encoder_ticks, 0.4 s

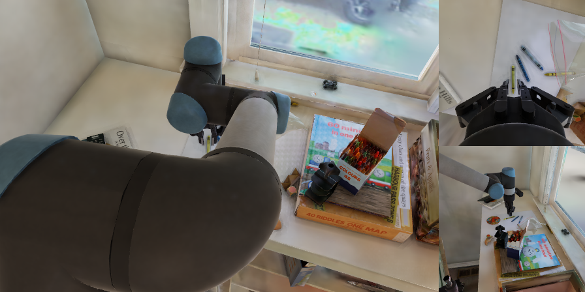R joints -173 -52 84 -122 -90 -11, 677 217 49, 1 0 -100, 31 -95 0, 20. Camera 157 3 770, 56 20 -80, 32 -95 0
78,1460,3001,655,1026,1922,20

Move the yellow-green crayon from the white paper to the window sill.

78,1463,3002,654,1025,1922,20
